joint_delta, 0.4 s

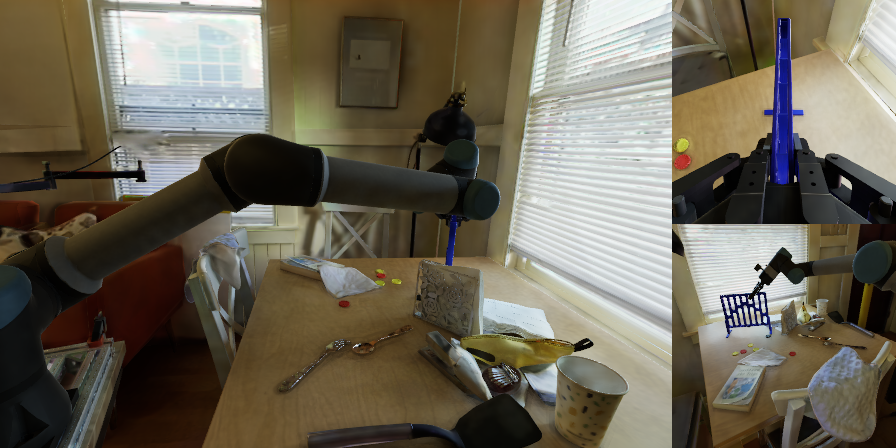R joints -183 -28 36 -130 -57 -41, 972 213 229, 48 52 -70, 73 -68 0, 15. Camera 277 -524 443, 38 89 -23, 92 -39 2

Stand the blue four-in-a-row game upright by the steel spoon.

R503480488531498503485
